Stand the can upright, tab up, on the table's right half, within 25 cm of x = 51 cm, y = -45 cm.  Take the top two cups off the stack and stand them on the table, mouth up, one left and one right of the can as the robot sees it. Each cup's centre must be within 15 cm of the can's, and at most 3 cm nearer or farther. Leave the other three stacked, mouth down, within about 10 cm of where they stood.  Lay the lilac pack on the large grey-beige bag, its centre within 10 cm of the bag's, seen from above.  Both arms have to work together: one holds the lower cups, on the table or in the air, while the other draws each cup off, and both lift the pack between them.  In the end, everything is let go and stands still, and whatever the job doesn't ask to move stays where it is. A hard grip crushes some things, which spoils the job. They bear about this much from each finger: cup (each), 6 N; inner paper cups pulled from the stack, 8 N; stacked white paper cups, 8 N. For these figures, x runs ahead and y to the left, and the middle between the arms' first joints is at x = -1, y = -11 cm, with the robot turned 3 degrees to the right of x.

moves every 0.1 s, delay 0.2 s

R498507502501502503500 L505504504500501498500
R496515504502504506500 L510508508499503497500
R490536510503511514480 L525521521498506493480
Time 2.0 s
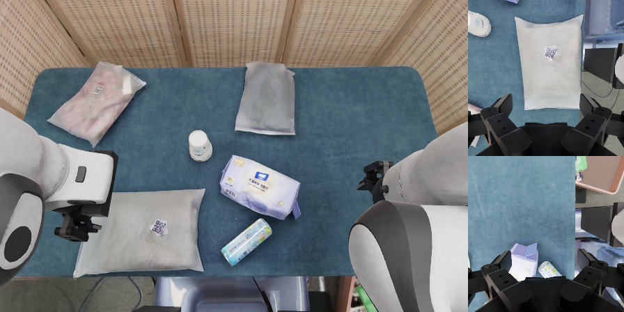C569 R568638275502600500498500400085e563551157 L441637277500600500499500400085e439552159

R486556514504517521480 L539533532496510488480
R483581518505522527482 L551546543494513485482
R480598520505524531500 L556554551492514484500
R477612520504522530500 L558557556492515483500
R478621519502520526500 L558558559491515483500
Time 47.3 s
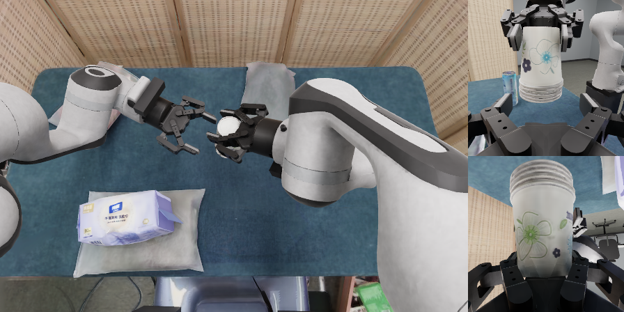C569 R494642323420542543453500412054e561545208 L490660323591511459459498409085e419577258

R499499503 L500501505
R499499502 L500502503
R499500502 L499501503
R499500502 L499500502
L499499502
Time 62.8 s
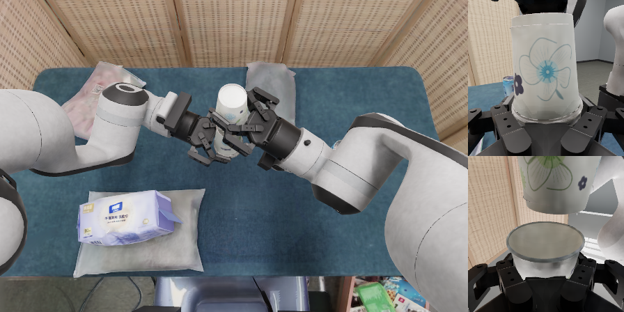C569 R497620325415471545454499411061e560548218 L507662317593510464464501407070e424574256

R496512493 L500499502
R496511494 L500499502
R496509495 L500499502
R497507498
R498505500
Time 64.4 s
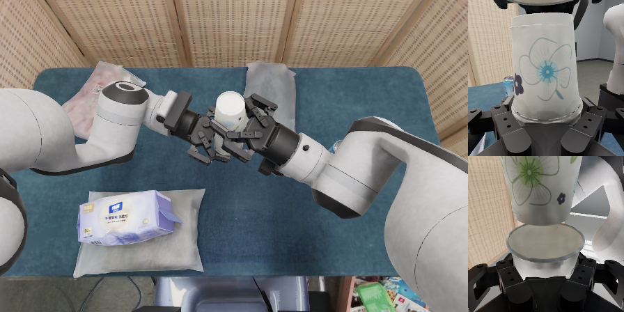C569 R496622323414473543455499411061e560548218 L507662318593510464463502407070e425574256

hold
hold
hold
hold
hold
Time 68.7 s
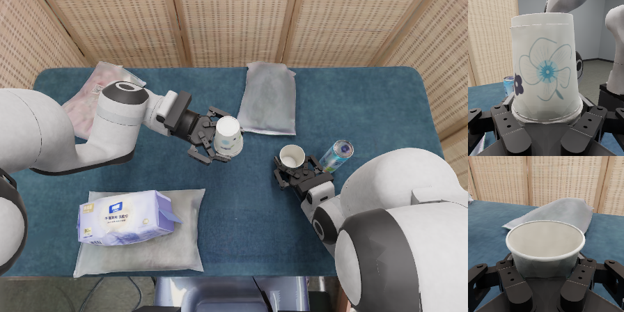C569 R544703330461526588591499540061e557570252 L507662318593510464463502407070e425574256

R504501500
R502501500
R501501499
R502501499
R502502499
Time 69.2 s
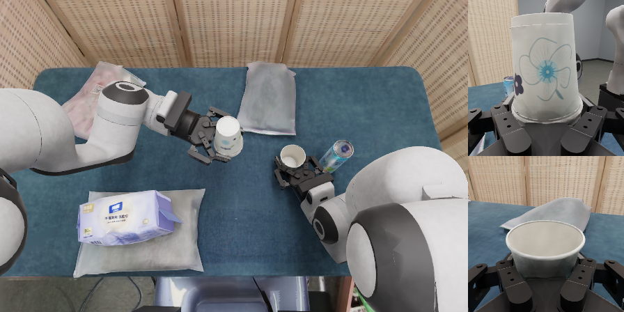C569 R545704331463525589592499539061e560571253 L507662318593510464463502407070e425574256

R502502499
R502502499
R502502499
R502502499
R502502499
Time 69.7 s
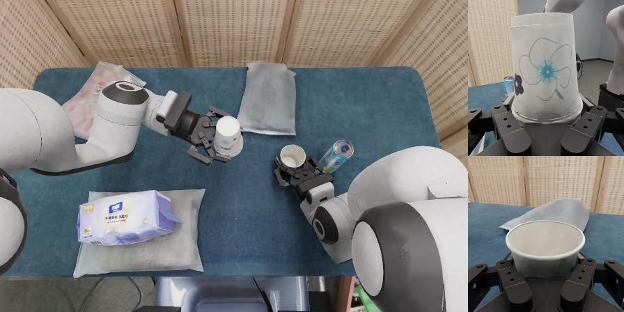C569 R545704331463525589592500538061e561571253 L507662318593510464463502407070e425574256

R502502499
R502502499
R502502499
R502502499499501499524
R501501499499500499524
R500500500500500500522
R498496502501500501510
R498495502
R498495502
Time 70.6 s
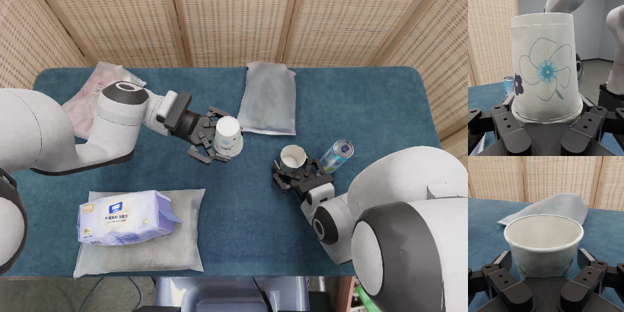C569 R546705330464528589593499537085e561571253 L507662318593510464463502407070e425574256

R498495502
R498495502
R498496502
R498497501
R498498501
R500498497
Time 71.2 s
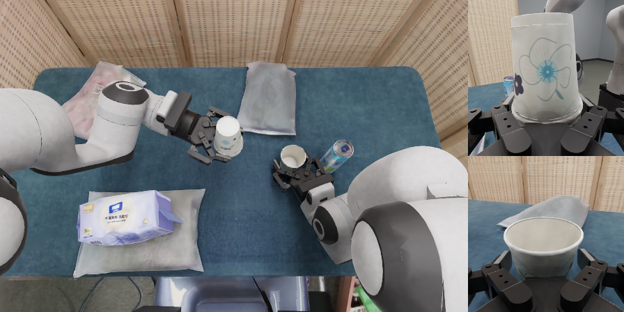C569 R546705330464526590593499537085e561571253 L507662318593510464463502407070e425574256

R501498494
R506496481
R510495468
R515491457e520486486
R518487452e524482482
R515473460
R510461471
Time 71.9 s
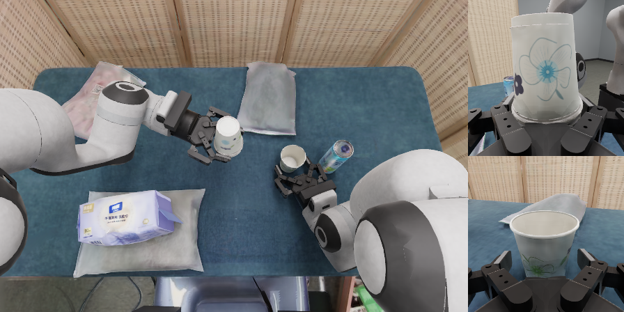C569 R549705323465527590593500536085e563569251 L507662318593510464463502407070e425574256

R502443481502497498500
R497430487502496498500
R494420488506490489500
R492413487511486481500
R488412486521479466500
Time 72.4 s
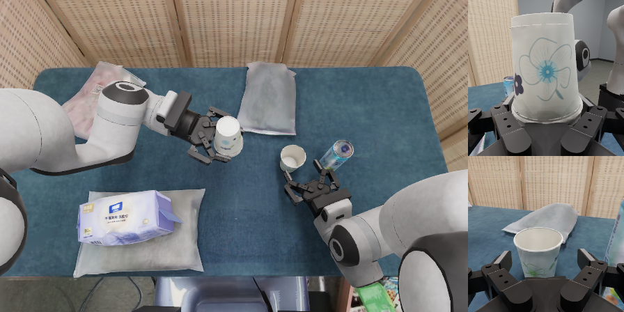C569 R552693319465525590593498537085e567560241 L507662318593510464463502407070e425574256

R485414484530475455500
R477422484538473448500
R471429485543473445500
R464445486547476444500
R458458487550477446500
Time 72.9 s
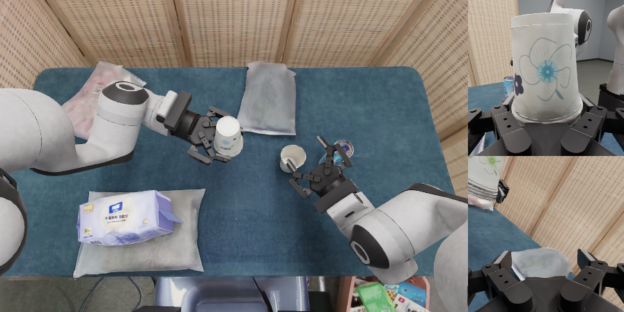C569 R544658319448512584560435547085e567546214 L507662318593510464463502407070e425574256

R452476488554479448500
R449490489556480449500
R449501492559484451500
R449508495562486452500
R452512500565488454500
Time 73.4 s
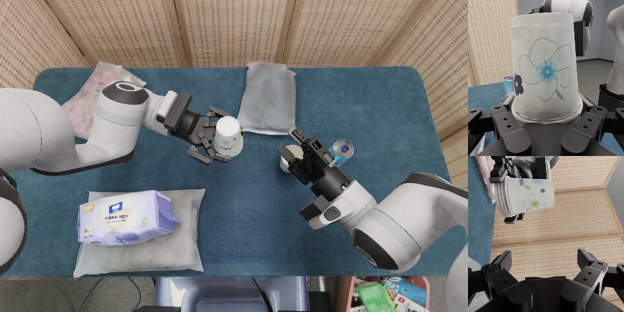C569 R530644317433497574502400497085e567545208 L507662318593510464463502407070e425574256

R454514502569490455500
R461514503570493459500e501526566
R467513503571495462500e502528563
R475512503561496470500e502526554
R482511503550497477500e503523544
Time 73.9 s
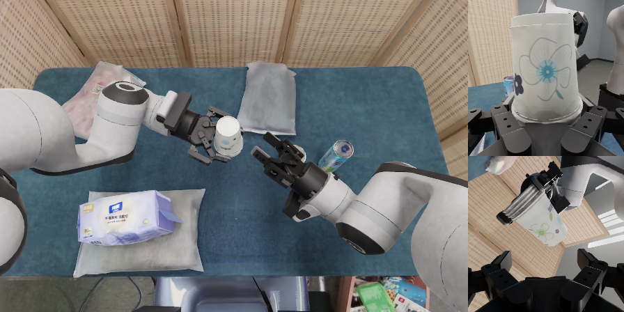C569 R515644315420480556459451423085e566550224 L507662318593510464463502407070e425574256

R483510507531498486500
R482509509516498493500
R474506511507497497500
R468504513504497498500
R468505515
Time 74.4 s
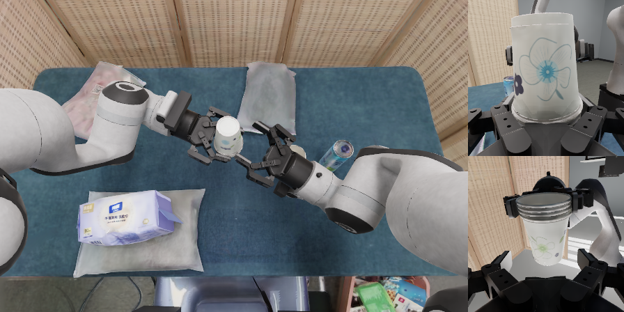C569 R508646318415473546454494412085e565555235 L507662318593510464463502407070e425574256

R469508515
R475510512
R481511511
R487511509
R490511508
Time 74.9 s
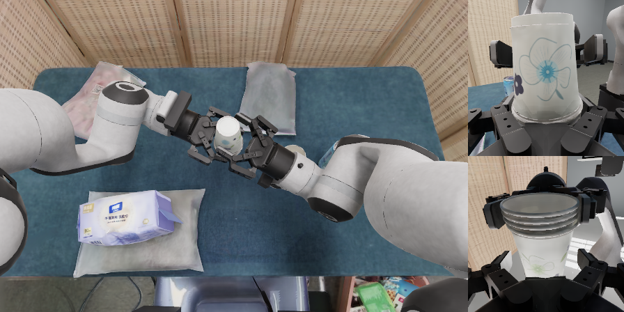C569 R497644322414472543456497410085e562557237 L507662318593510464463502407070e425574256

R493511506
R494510504
R495510503
R496509502
R496509502
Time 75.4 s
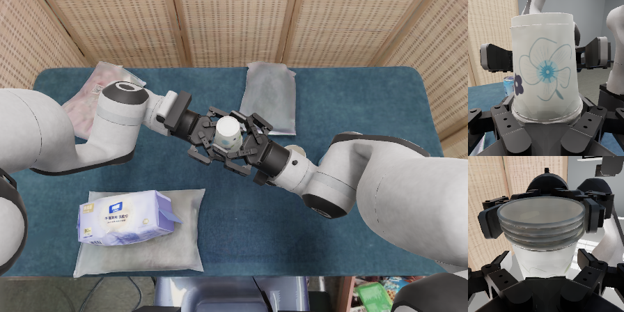C569 R496645323414472543456496410085e561558238 L507662318593510464463502407070e425574256

R496509502
R496508502
R497506502
R499503502
hold
hold
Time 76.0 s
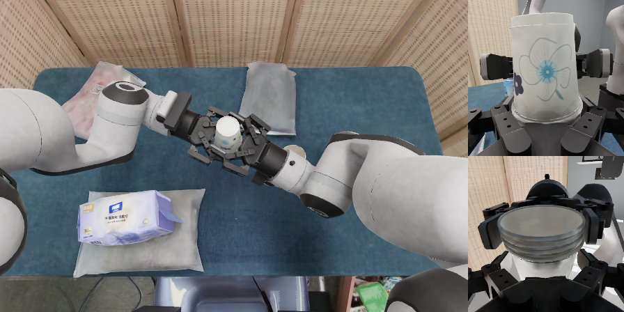C569 R495647323414473543456497410085e561558239 L507662318593510464463502407070e425574256

hold
hold
R501500500500500500473
R501500500500500500473
R501500500500500500476
R501500500500500500491
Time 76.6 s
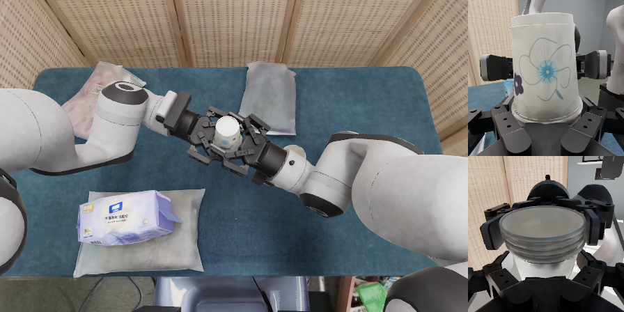C569 R495647324414473543456497410068e561559239 L507662318593510464464502407070e425574256

hold
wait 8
L501500499500500500509
L501500499500500500509
L501500500500500500508
R498499499 L499501501
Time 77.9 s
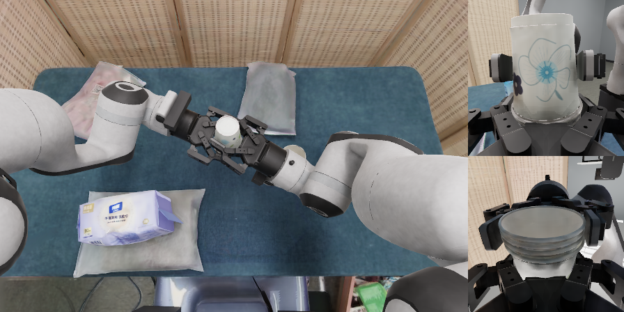C569 R495647324414474544455498411059e561559239 L507662318593510464463502407079e425574256

R497499498 L497502501
R497499498 L497502501
R497499498 L497502501
R497499498 L497502501
R497499498 L497502501
R497499498 L498501501
R498499499 L499501501
R499499499
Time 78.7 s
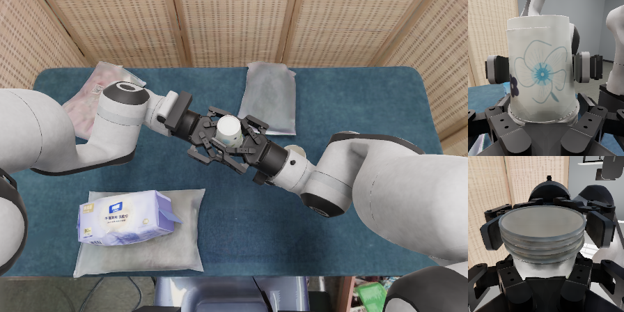C569 R495647324414474544455498411059e561559239 L507662318593510464463502407079e425574256

R500497499
R500496500
R501495500
R501494500
R501493500
R501493500
R501493500
R501493500
R501493500
R501493500
R501494500 L500500501500500500491
R501494500 L500500501500500500491
R501496500 L500500501500500500492
R501498500
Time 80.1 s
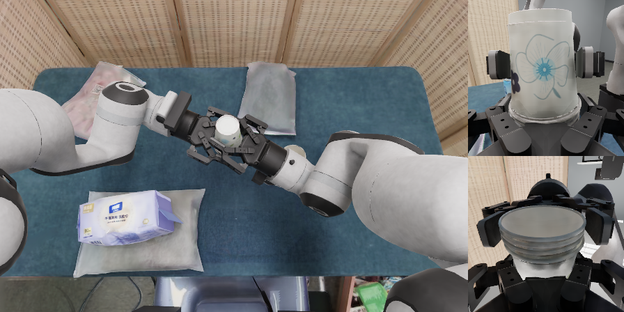C569 R495646324414473543456498410059e561558239 L507662318593510464464502407074e425574256

R502499500
hold
hold
hold
hold
R502501499
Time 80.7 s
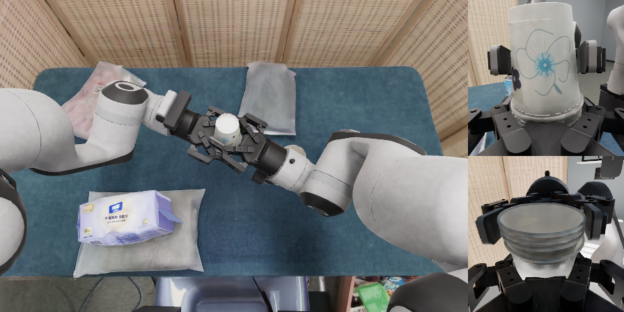C569 R494645324414473543456498410059e561558238 L507662318593510464464502407070e425574256

R501503499
R501504499
R501503499
R501501499
R501497500
R501494500
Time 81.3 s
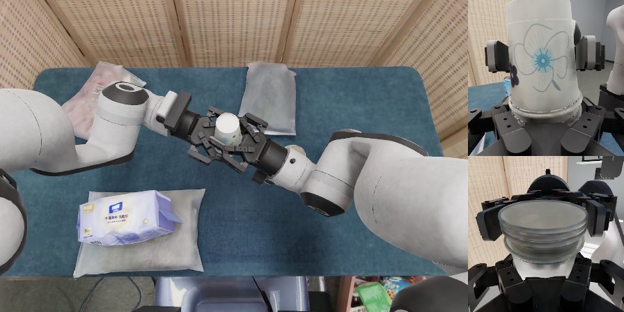C569 R495645324414473543456497410059e561557238 L507662318593510464464502407070e425574256

R500487500
R500481500
R500469500
R500460500
R500452499
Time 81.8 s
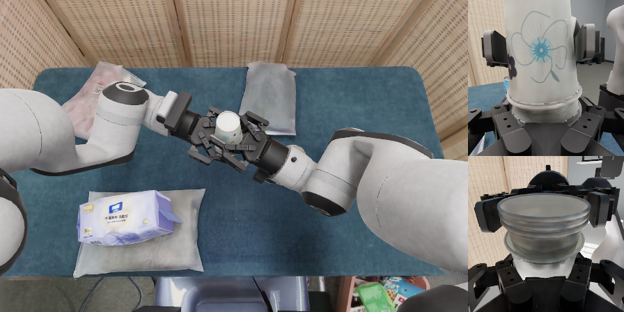C569 R495642324414474543456497410059e561556235 L507662318593510464464502407070e425574256

R499448498
R499456497
R498465496
R497480495
R497491496
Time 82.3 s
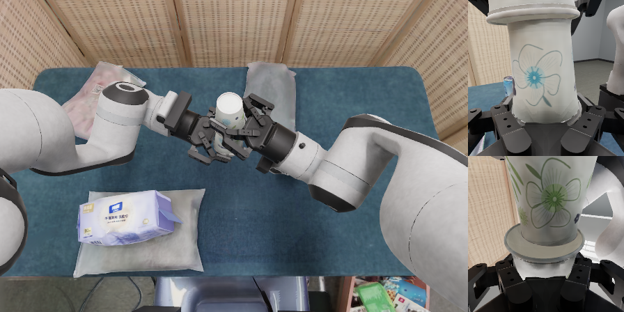C569 R496624325414474543456498410059e562549223 L507662318593510464464502407070e425574256

R496499497
R496502498
R496502499
R495501500
R496500500
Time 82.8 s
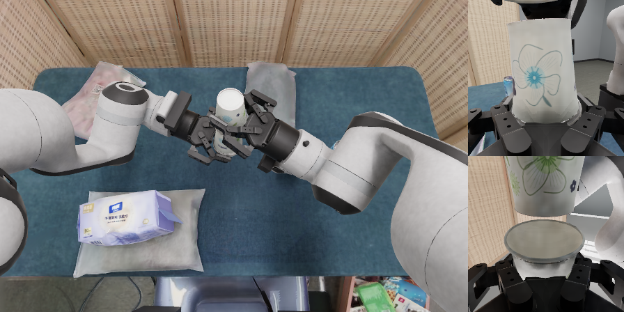C569 R496622324414474544455497411059e562548218 L507662318593510464464502407070e425574256

R496500500
R498501501
hold
hold
hold
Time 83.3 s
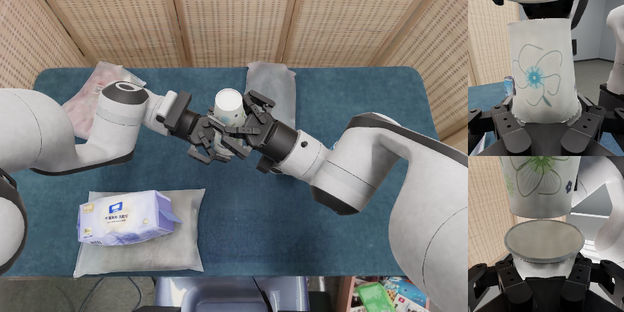C569 R495622324414474544456497410059e562548218 L507662318593510464464502407070e425574256

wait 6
R505500499
R510500496
R524498489497500501500
R536497480493499502500
R548495474477497508500
R556491471463496514500
R564488475449497521500
R567488481439498526500 L499499501
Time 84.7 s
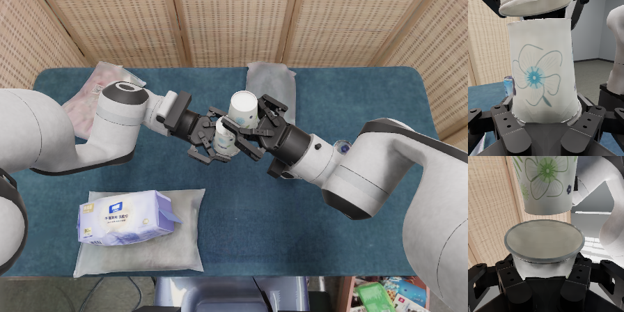C569 R505624324416476548455483412059e564547216 L507662318593510464464502407070e425574257

R577490487434499531500 L492499506500497502500
R586492492431501535500 L485500511501495505500
R596499496429505539500e508496457 L471503521501491509500
R600506499429507541500e508498468 L461506528502488512500
R580507497443507533500 L467503522503489511500
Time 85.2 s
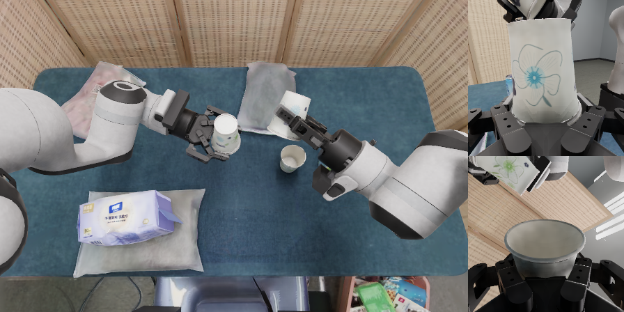C569 R532622324422490562477413456059e568544202 L504663321593512466466501406070e424574256

R584518500443510537500 L464509522503489512500
R588528503441512540500 L462516524503488514500
R592546505442515544500 L465529522503488514500
R595563509442518547500 L468537520503489512500
R594582512444520549500 L478545512502492508500
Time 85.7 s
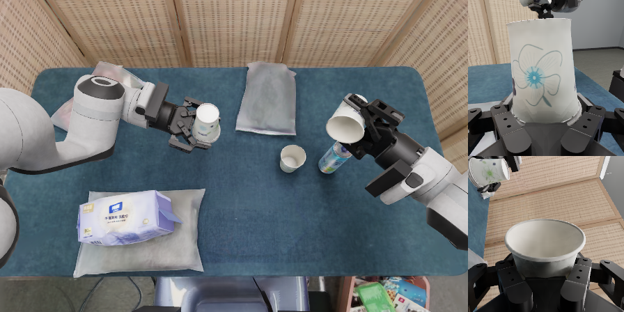C569 R561627326432504573518404522059e571544200 L491668330595523478478499403070e422573255

R592594515445522550500 L488552506502495505500
R579601514452521547500 L496559502502498503500
R567601514458521544500 L500562502503499501500
R546598512470516532500 L501559504503499501500
R530594510481511523500 L501555505503499501500
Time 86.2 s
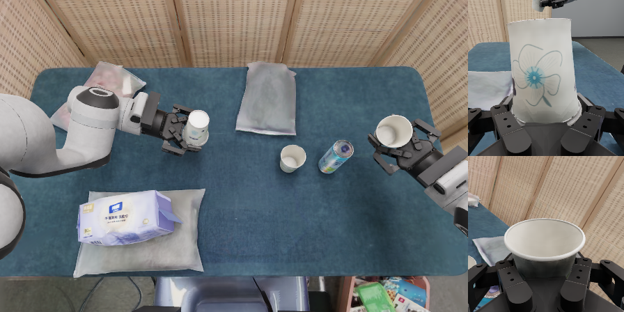C569 R594655329448522583575466556059e578550219 L484684333594531485486497401070e420578259

R516584508490506514500 L499545506504500501500
R509576507496503509500 L498537506504500501500
R506560506499501505500e530543537 L498525507504500501500
R505547506501500503500e528536525 L498517507504500502500
R506528506502500502500 L498510506505500502500
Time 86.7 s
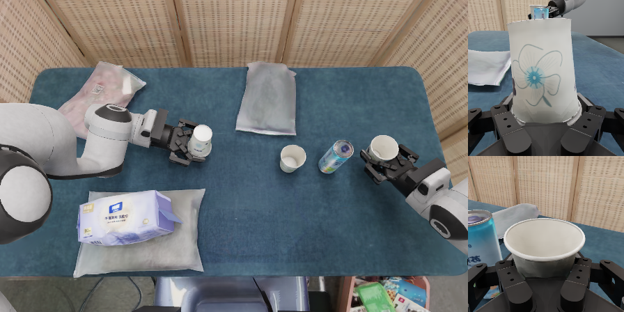C569 R603692331452531582586498551059e587566244 L485704333594530485486496401070e419590266

R507514506502501502500 L498507505505499502500
R507504506502501502500 L498508504505499502500
R505499506503501502500 L498510503504499502500
R504500505503501502500 L498512503504499502500
R503502504503501502500 L499513503504500502500
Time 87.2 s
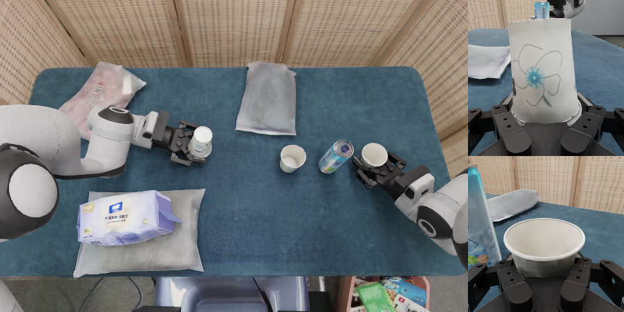C569 R603702331452531582586498551059e591574251 L485706333594531485486496401070e418594267

R504505503502501502500 L499513504504500502500
R504507503502501502500e517508498 L499512504504500501500
R504506503502501502500e518508498 L498509504504499501500
R505505503502501502500 L498507504504499501500
R506503503 L498505504504499502500
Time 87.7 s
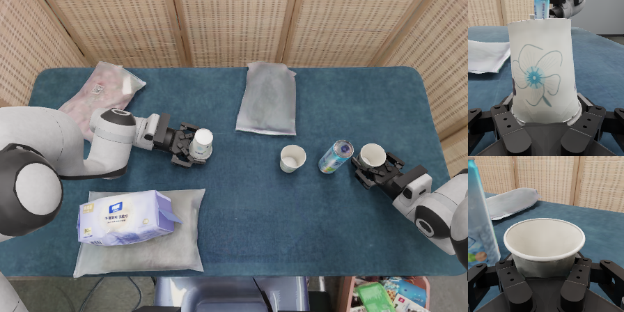C569 R603704331452531582586499551059e592576251 L485709333594531485485496401070e418595268

R505501503 L498503504504499502500
R504500503 L498502504504499502500
R503500502 L498502503504499502500
R503500502 L499501502503500501500
R503500501
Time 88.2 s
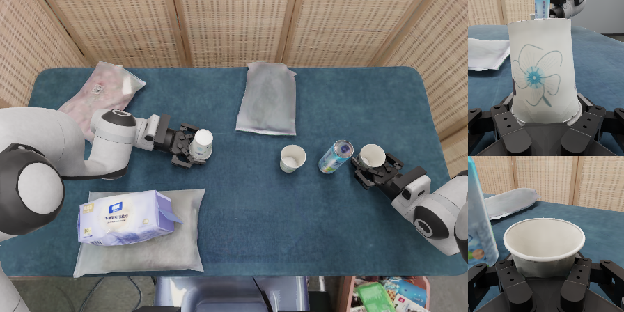C569 R603705332452529583586499550059e594577251 L484711334594531486486497401070e418596268

R503501501
hold
hold
R498501498
R498501498
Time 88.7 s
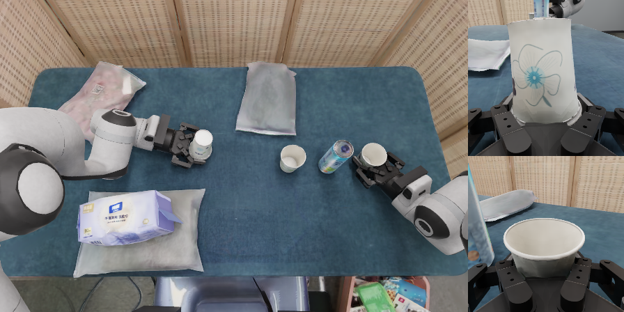C569 R605705333453528584587499549059e596578251 L484711334594532486485499401070e418596268

R498501498
R498501498
R499501498
R499501498
R499500498
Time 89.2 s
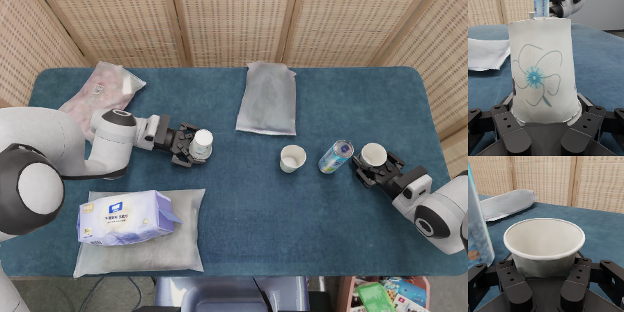C569 R604705333452528583587499550059e596578251 L484711334594532486485499401070e419596268

hold
R499500499500500500526 L499499500500499500515
R499500499500500500526 L500499500500499500515
R499500499500500500524 L500499499500499500513
R500498500501500500512 L500498498
R500496501 L501498498
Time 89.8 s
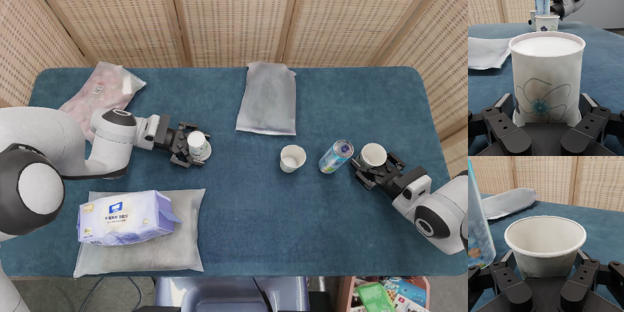C569 R604706332452529583586499551078e596578251 L484711335593533487486500401084e419596268

R500496501 L501498498
R500496501 L501498498
R500496501 L500498498
R500496501 L500498498
R500496501 L500498499
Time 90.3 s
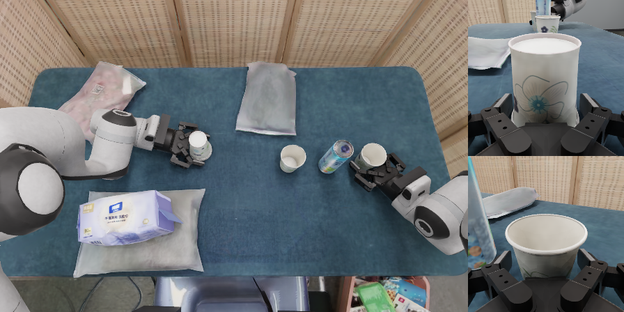C569 R604706332452529583586499551085e596578251 L484711334594533487487499401085e419596268

R501497501
R503497498 L496498501
R504497495 L492497502
R511496483 L483492503
R517494471 L475486504
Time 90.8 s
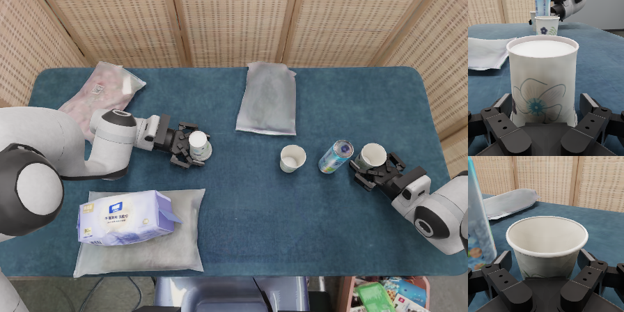C569 R604705332452528583586499551085e597578251 L484711334593533487487499401085e418595268

R520491461 L473471503
R521487456501501499500 L473459502
R515474465503499494500 L481446499
R508463476506497490500 L489438495498503500500
R500448487508495485500e486459465 L495438492497503501500
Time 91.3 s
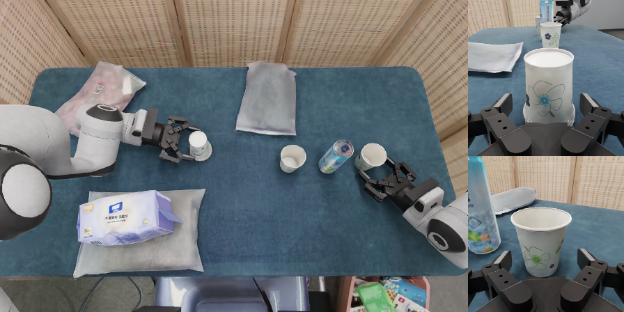C569 R612704321452528583586496551085e598575247 L475701337594532490489502401085e417589264

R496439494510494481500e479454460 L499441491497503501500
R495445494508495483500 L501456491496502501500
R495455493506496485500 L501470491496502500500
R495473492503498491500 L500485492496502499500
R495489491500499495500 L500494494496501499500
